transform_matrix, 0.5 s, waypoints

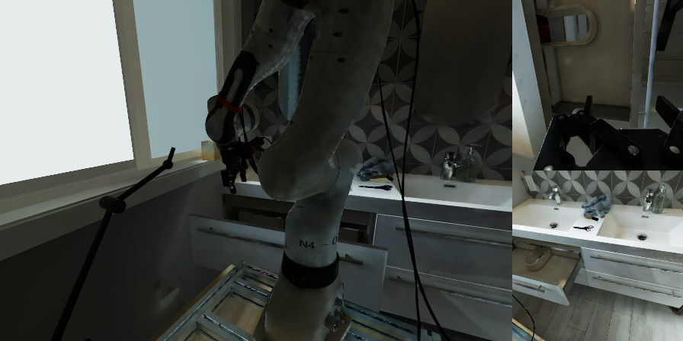R 232 358 66, 26 -5 -96, -96 -13 -25, 83. Camera -429 -132 324, 83 52 -23, 53 -85 -1
matrix: 0.118 -0.959 0.259 0.232 -0.990 -0.134 -0.046 0.358 0.079 -0.251 -0.965 0.066; gripper: 0.083

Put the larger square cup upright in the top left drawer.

matrix: 0.203 -0.979 -0.016 0.307 -0.968 -0.203 0.146 0.483 -0.146 -0.014 -0.989 0.225; gripper: 0.084
